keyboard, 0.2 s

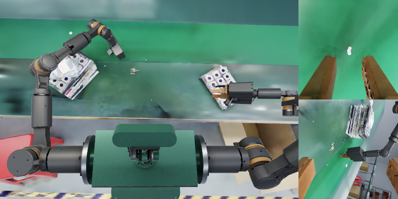R 295 856 324, -92 37 13, -37 -93 5, 49. L -166 1100 684, 9 96 25, -51 -18 84, 17. Camera 1122, 1 94 33, 100 -1 0

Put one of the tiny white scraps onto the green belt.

R> x1 L> r16 w1
